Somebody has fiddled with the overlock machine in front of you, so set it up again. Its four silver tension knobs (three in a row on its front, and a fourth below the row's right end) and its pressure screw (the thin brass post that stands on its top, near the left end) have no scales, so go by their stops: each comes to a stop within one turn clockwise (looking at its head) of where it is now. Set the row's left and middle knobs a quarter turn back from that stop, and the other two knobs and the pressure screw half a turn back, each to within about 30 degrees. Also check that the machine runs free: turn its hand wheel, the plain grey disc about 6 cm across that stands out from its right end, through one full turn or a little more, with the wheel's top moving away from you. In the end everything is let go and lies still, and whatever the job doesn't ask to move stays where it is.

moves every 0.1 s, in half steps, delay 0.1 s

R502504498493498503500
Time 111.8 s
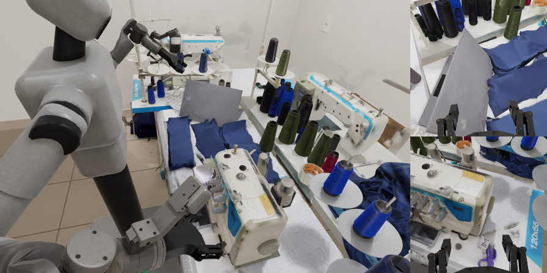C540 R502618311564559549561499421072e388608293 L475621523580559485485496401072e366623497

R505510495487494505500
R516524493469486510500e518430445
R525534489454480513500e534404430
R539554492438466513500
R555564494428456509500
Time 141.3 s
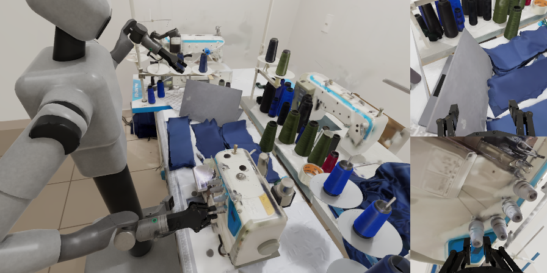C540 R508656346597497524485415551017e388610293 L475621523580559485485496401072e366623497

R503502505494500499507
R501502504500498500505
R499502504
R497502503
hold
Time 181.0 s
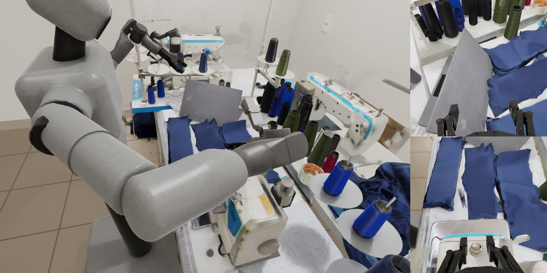C540 R524633395475566571596507527027e481568298 L475621523580559485485496401072e366623497

R500500502500500500494
R498500502500502500494
R498500502500508500487
R496498501500512500488
R498498500500528498489e470474469
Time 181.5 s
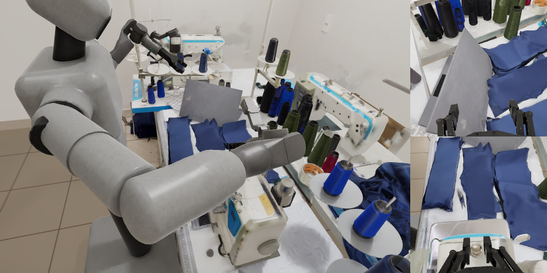C540 R524633395477566572597508524016e479568297 L475621523580559485485496401072e366623497

R500496502499542496492e456470458
R500496500497544493495
R498496502497544493495
R498496502499546494504
R498496502497544493500
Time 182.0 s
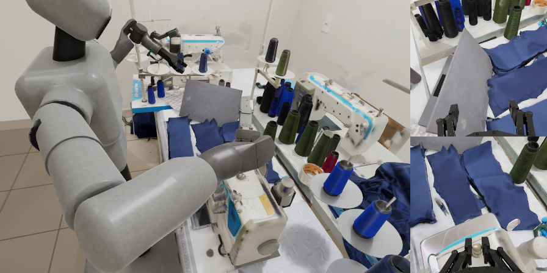C540 R525634395508567574599504486014e470565288 L475621523580559485485496401072e366623497

R498496502497544495500e475490482
R498496502499544496500e484488490
R498496502499542494500
R496498501497542493500
R495498503497544495500
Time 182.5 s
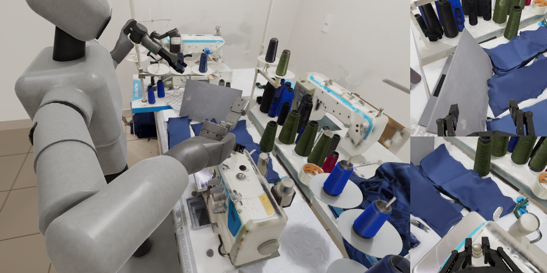C540 R526634394540568562585499447014e466565285 L475621523580559485485496401072e366623497

R495498503497544495500
R497498503499542496500
R497498505499542496500e554478551
R499498504497544495500e564476565
R499498504495542493500
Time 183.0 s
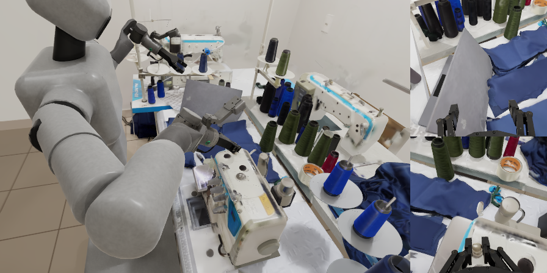C540 R527634393564567538555495416014e474564291 L475621523580559485485496401072e366623497

R502498502499528496500
R502498500502518498500
R502498500502508500500
hold
hold
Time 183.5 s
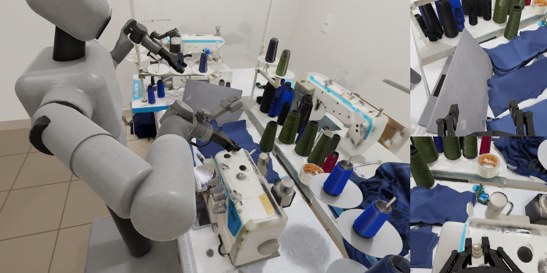C540 R527633393571566524538493408014e481571298 L475621523580559485485496401072e366623497

hold
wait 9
R502498498500494500500
R505496495500488500500
R505496495502474500500
R505496495503462503500e444464445
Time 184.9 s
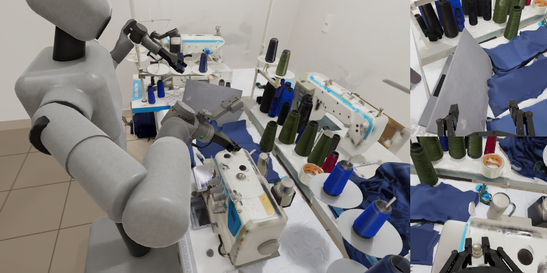C540 R527633393569566529545493411014e478570295 L475621523580559485485496401072e366623497

R505496495503458505500e443462451
R507494495502458502500
R507494495502460502500
R507496495503460505500
R507496497503460505500e484484490
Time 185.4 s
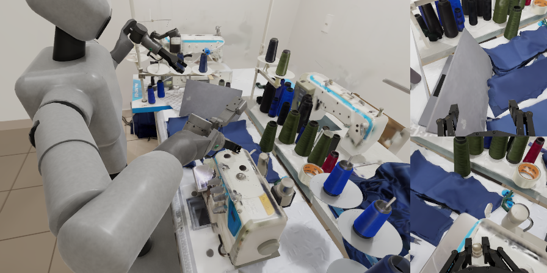C540 R526634394549568555576497436014e467566285 L475621523580559485485496401072e366623497

R507498497503460503500e496480499
R509498498502460502500
R509498498502460502500
R506498499502460502500
R504498501502458502500
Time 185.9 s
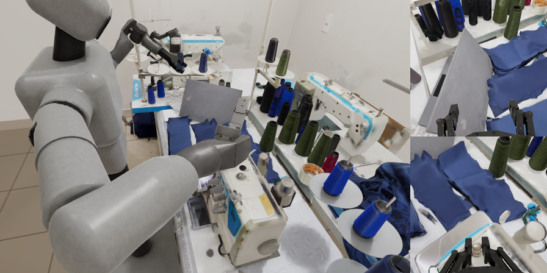C540 R525634395520568571595503470014e467563285 L475621523580559485485496401072e366623497

R504498501502470500500
R502498502502484500500
R502498502500494500514
R500496502500498500514
R495498503500510498511
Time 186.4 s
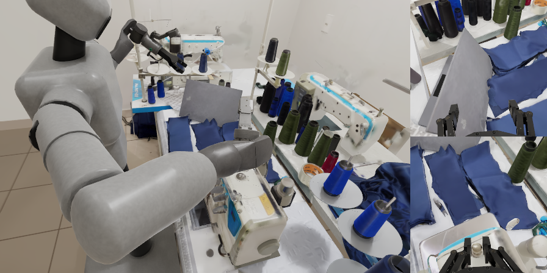C540 R525633395505567574599504489021e470561289 L475621523580559485485496401072e366623497

R491498502498522498500
R489498504499548496500
R493496505498570491500
R487500505497578493500
R487504503495580493500
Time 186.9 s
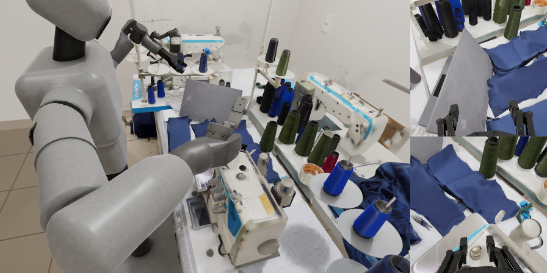C540 R526633395536567565588499452027e467563286 L475621523580559485485496401072e366623497

R492506498493586492500
R493506494493592494500e605484603
R492508490493574496500e588524587
R489508485494554499500e556568555
R486510497499524504494
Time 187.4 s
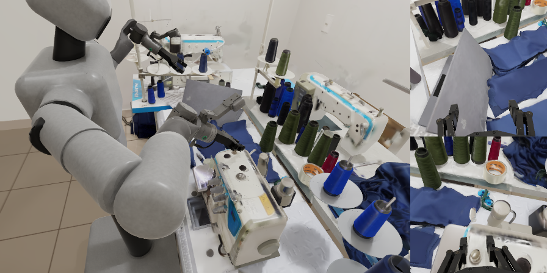C540 R529632393571564528543492410027e479565296 L475621523580559485485496401072e366623497

R494508499501506504494
R501502496500494502487
R504500493500488500488
R504498491500474502489
R500500492501462504492e446462447
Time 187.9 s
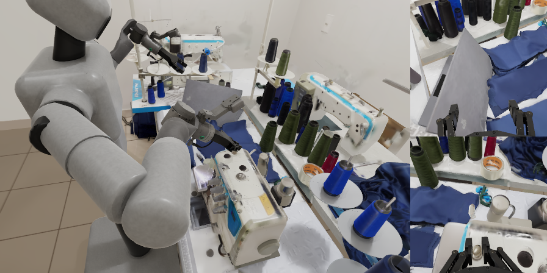C540 R528633393569566530545494411013e478571295 L475621523580559485485496401072e366623497

R502500492501458504493e445460451
R502498492501458504495
R504500493501460504495
R504500493501462504504
R504500493501460504500e482484490
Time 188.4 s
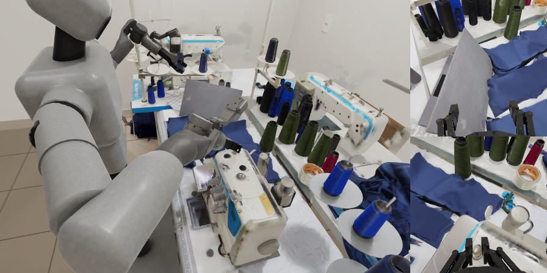C540 R527633395549567556576498435012e467566285 L475621523580559485485496401072e366623497

R506500493501460504500e494482499
R505502495501460504500
R505502495501460504500
R505502495501460504500
R503502497499460504500
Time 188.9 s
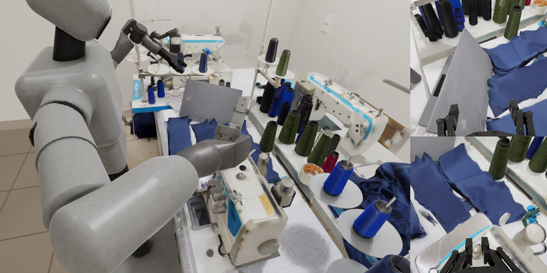C540 R525633395521567571595502470013e467563286 L475621523580559485485496401072e366623497

R503502497500472502500
R500502498500482500500
R500502498500492500515
R498500500500500500515
R494500501500512500512
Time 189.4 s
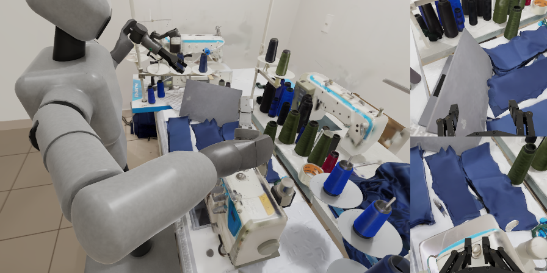C540 R525633395506567574599503489020e471562289 L475621523580559485485496401072e366623497

R489500502498522500500
R489500502497548495500
R493498505498570491500
R487500505497578493500
R487504503495582493500
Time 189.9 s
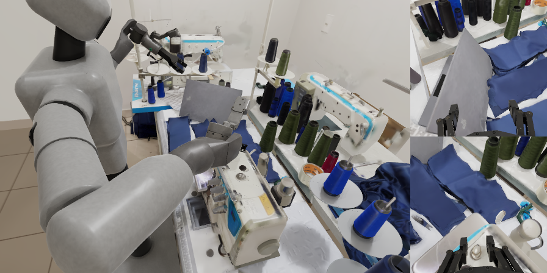C540 R526633395536567565588499452027e467563286 L475621523580559485485496401072e366623497

R492504498493586492500
R493506494493592494500e605484603
R492508488493576496500e588524587
R489510485492554498500e556566555
R487510495499524504494
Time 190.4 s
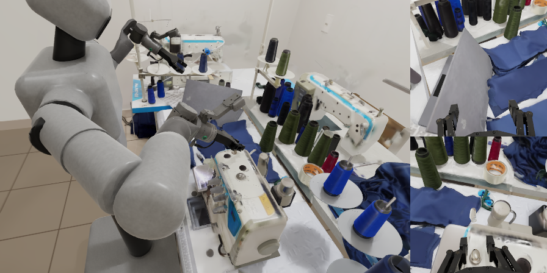C540 R529632393571564528543492410027e479565296 L475621523580559485485496401072e366623497

R494508499501506504494
R501502496500494500487
R504500493500488500488
R502502490501474504490e460468457
R501498494501462504492e446462447
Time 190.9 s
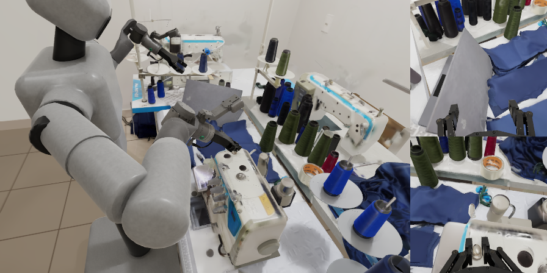C540 R528633393569566530545494411012e478571295 L475621523580559485485496401072e366623497

R502496492501458504493
R504498493502460502495
R504498493502460502495
R504498493501460504504e471482481
R506498493501460504500e484478490
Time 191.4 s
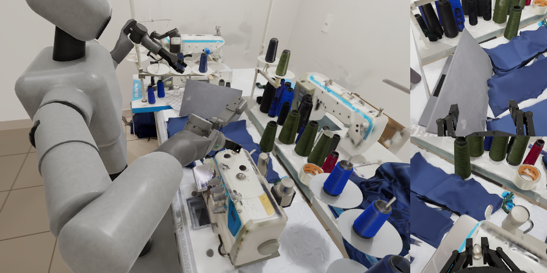C540 R527633395549567556576498435012e467566285 L475621523580559485485496401072e366623497

R505498495501460504500
R505500495501460504500
R505500495501460504500
R505500497502460502500
R503500497502460502500
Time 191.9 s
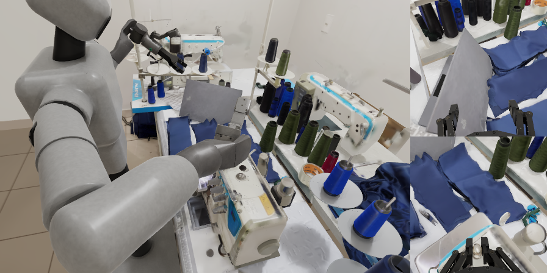C540 R525633395521567571595502470012e467563286 L475621523580559485485496401072e366623497

R502500498500472502500
R502500498500482502500
R502500498500492500516
R502500498500500500516
R500500498500502500512
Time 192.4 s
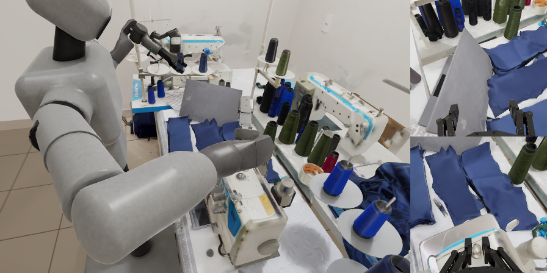C540 R525633395505567574599504489020e471561289 L475621523580559485485496401072e366623497

hold
hold
hold
R500490492
R501480484
R502462474
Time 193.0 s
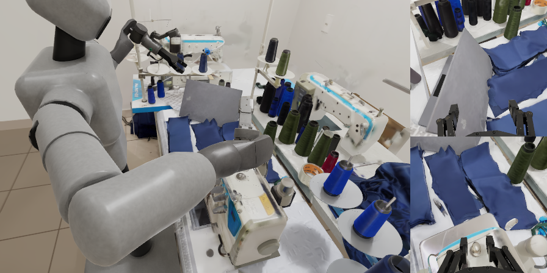C540 R525632394506567574599504489026e470561288 L475621523580559485485496401072e366623497

R501448467
R501440467
R500436473
R500452484
R500468490
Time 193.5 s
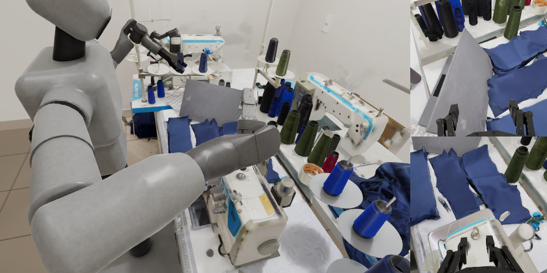C540 R524620387505567574599504489026e464561284 L475621523580559485485496401072e366623497

R497486495
R498494498
R500498500
hold
hold
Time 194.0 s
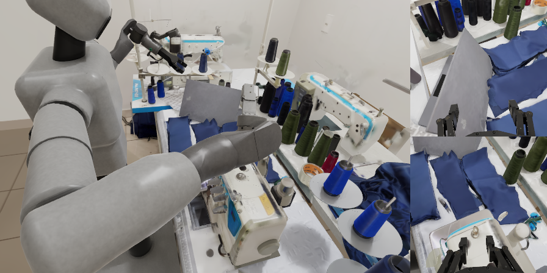C540 R524618386506567574599504488026e462561283 L475621523580559485485496401072e366623497

hold
hold
hold
hold
hold
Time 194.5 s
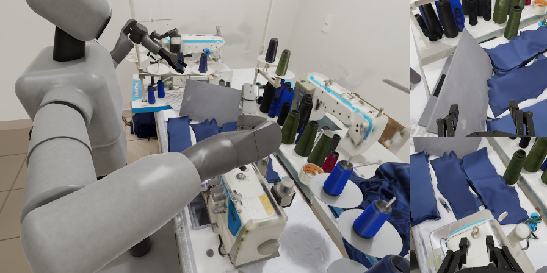C540 R524617386506567574599504489026e462561283 L475621523580559485485496401072e366623497

hold
hold
hold
hold
hold
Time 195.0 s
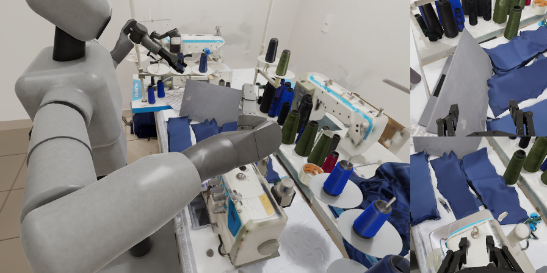C540 R524617386506567574599504489026e462561283 L475621523580559485485496401072e366623497

done
